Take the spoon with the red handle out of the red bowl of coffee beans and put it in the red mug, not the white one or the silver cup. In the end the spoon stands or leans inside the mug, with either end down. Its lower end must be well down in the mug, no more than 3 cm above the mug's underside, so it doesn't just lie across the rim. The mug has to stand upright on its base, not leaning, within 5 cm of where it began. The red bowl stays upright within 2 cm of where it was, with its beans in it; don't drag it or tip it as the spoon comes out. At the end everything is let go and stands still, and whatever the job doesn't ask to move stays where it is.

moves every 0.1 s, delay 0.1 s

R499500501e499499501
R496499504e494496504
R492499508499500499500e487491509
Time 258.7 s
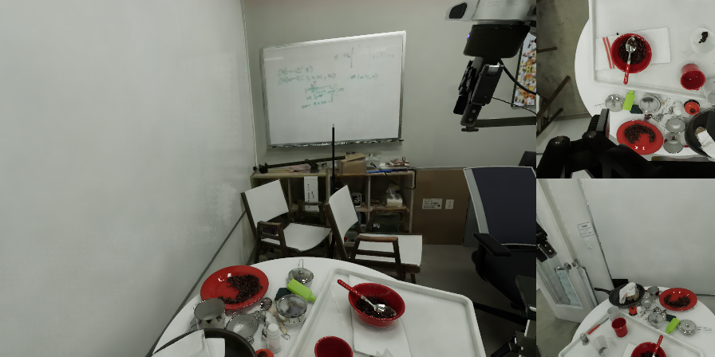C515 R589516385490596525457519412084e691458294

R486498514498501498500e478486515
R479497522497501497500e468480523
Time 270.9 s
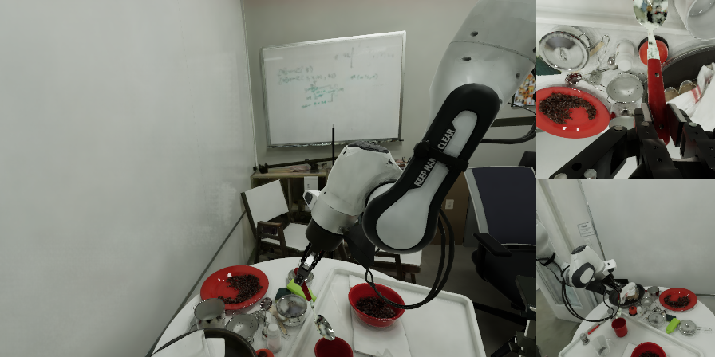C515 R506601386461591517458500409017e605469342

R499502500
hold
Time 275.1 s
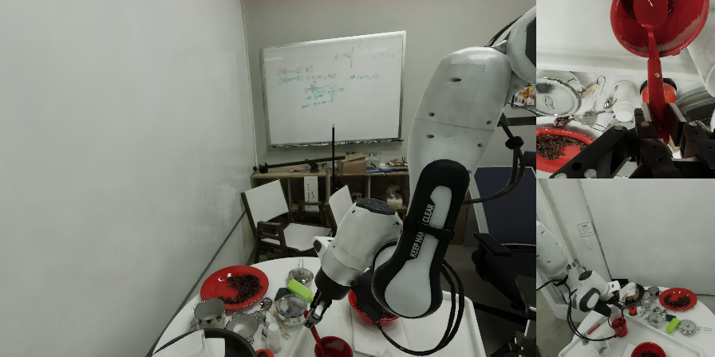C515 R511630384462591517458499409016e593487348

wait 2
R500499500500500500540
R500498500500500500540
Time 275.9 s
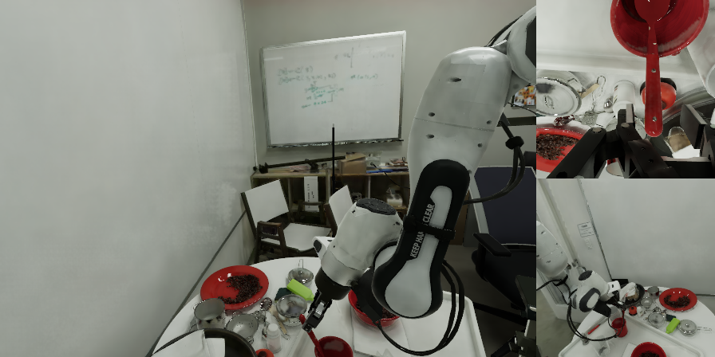C515 R511630384462591517458499409048e593486347

R509460495500500499531
R513447494500500499522
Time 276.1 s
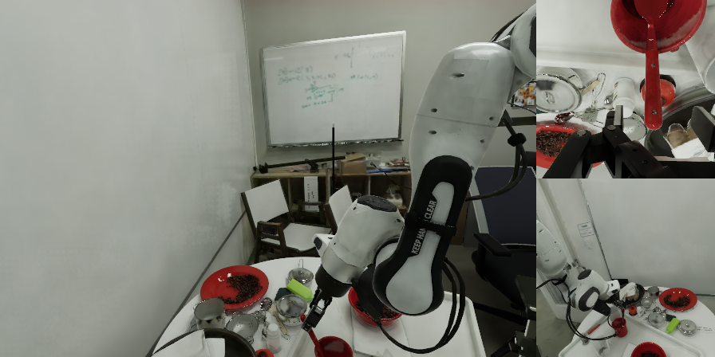C515 R511627384461590517458499409066e594484347

R517438492500500498513
R520434490499500497505
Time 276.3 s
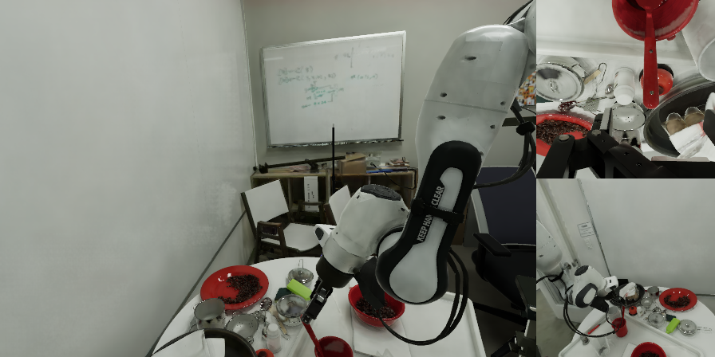C515 R511620384460590518459499409082e597479345

R518452491499500497500
R515472492499500497500
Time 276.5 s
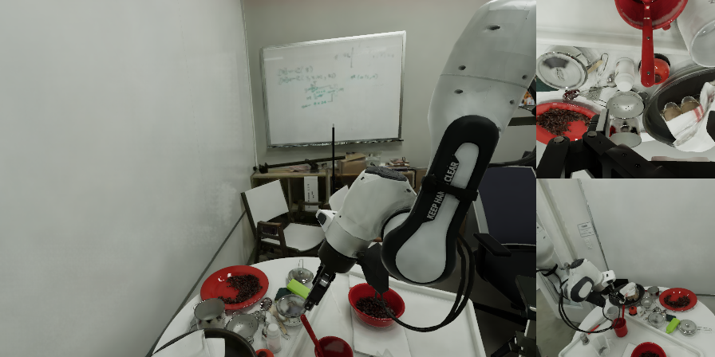C515 R512610383459590518459500409084e602472343

R512490494499500497500
R508501495499500496500
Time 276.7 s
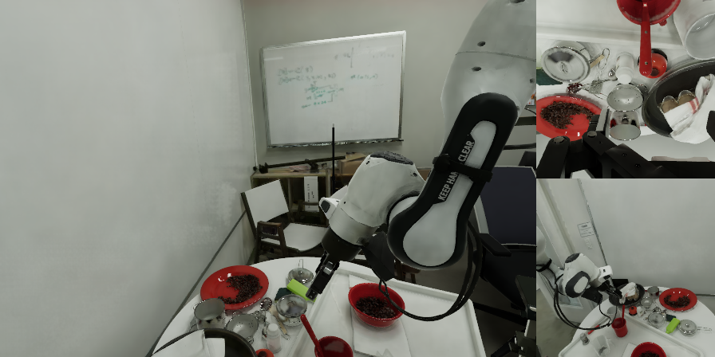C515 R514605383459590518459500409084e606468341

R504504497499501497500
R502503498499501497500
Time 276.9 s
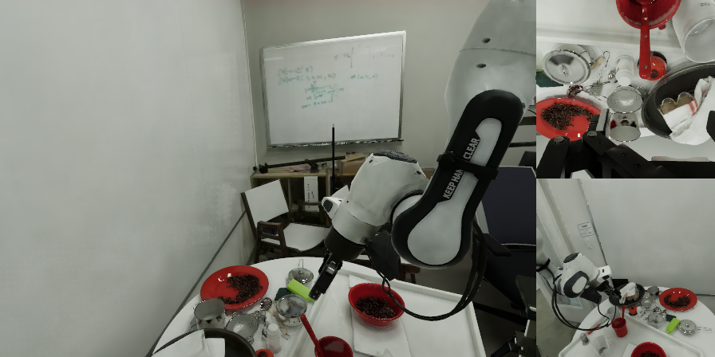C515 R516605382460590518459500409084e607467341

hold
hold
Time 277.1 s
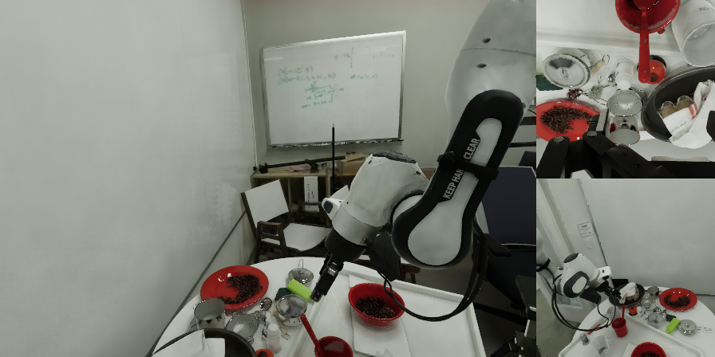C515 R516605381461591517459500409084e607467341

R498499502
R497498502
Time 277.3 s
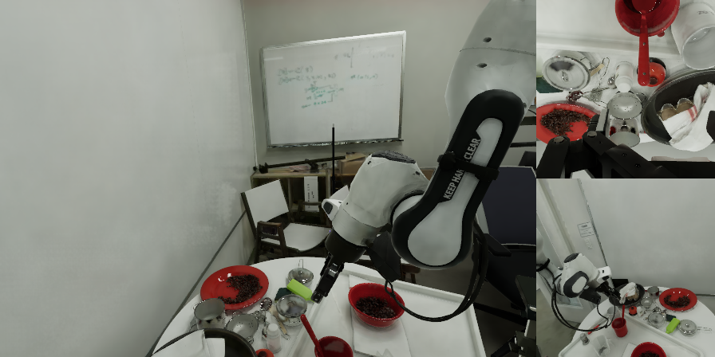C515 R517606381462591517459500409084e607467340

R497498502
R498499502
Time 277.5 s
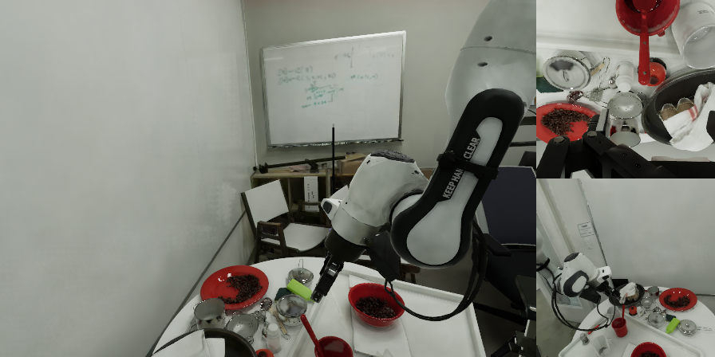C515 R516605381462591517459500409084e607467340

hold
hold
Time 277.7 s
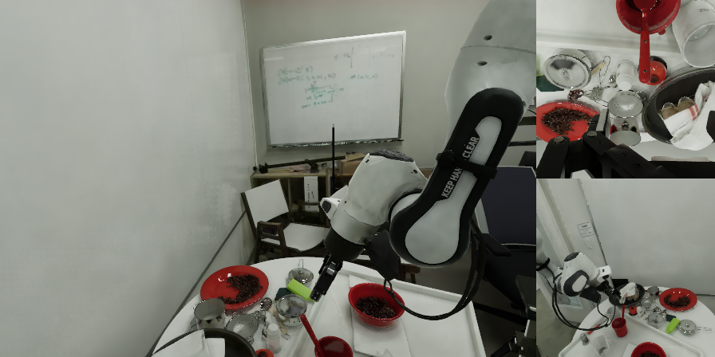C515 R516605382462591518458500409084e607467340

hold
hold
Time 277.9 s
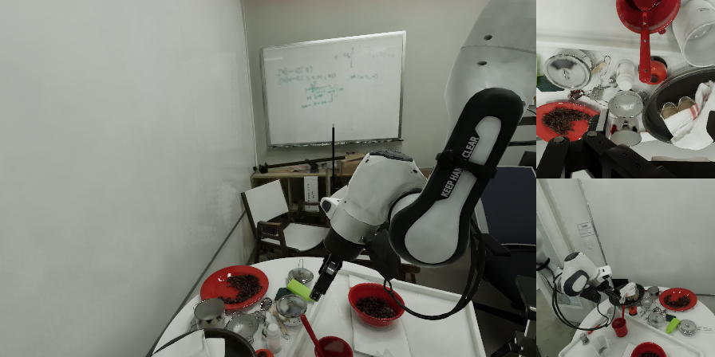C515 R516605382462591518458500409084e607467340

hold
hold
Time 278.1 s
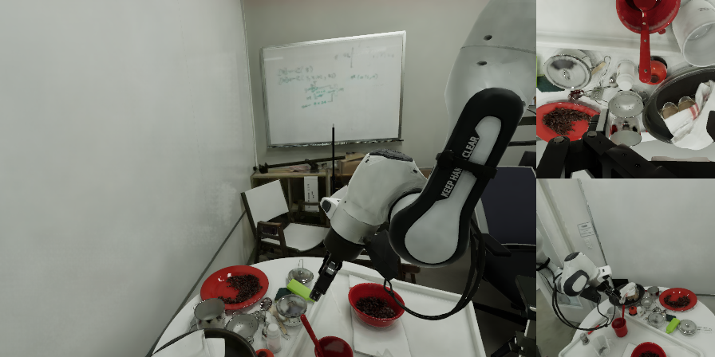C515 R516605382462591518458500409084e607467340

hold
hold
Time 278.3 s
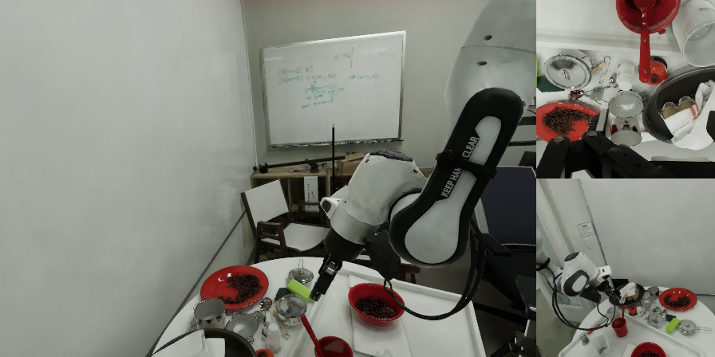C515 R516605382462591518458500409084e607467340

hold
hold
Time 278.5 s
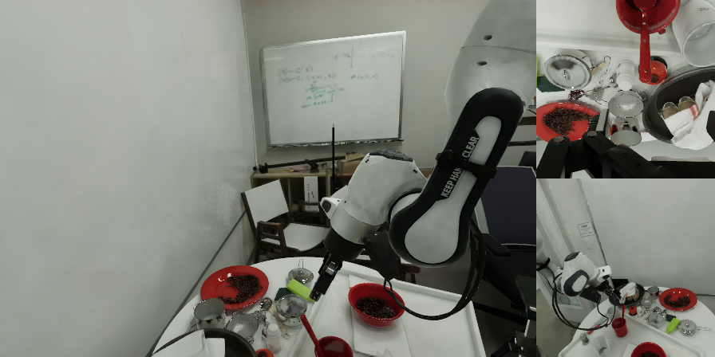C515 R516605382462591518458500409084e607467340

hold
hold
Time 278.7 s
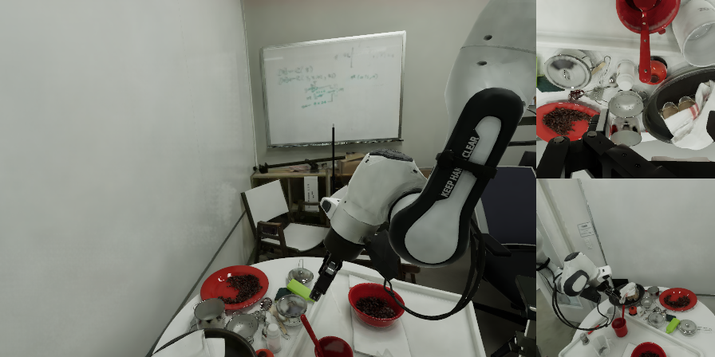C515 R516605382462591518458500409084e607467340

hold
hold
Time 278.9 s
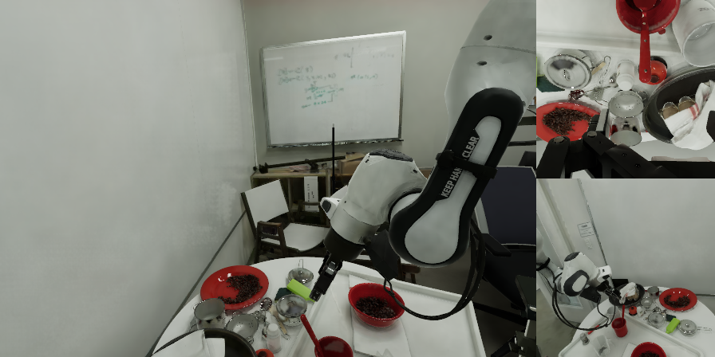C515 R516605382462591518458500409084e607467340

done
